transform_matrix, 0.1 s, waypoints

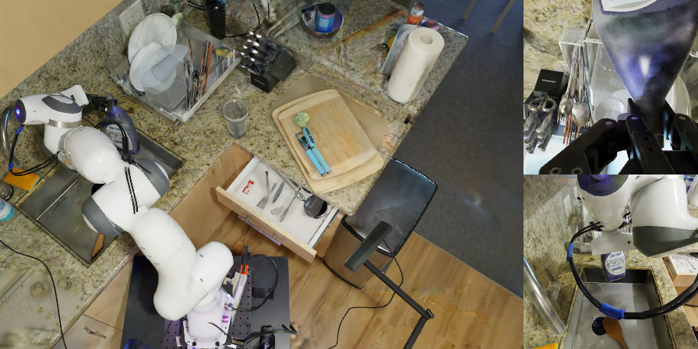R 634 342 266, 60 -46 -66, 50 85 -13, 23. Camera -275 -184 1482, 45 0 -89, 0 -100 1
matrix: -0.621 0.504 0.600 0.634 0.251 0.854 -0.457 0.342 -0.743 -0.133 -0.656 0.266; gripper: 0.023

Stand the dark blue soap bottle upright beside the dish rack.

matrix: -0.463 0.648 0.605 0.663 0.337 0.760 -0.556 0.350 -0.820 -0.054 -0.571 0.290; gripper: 0.000
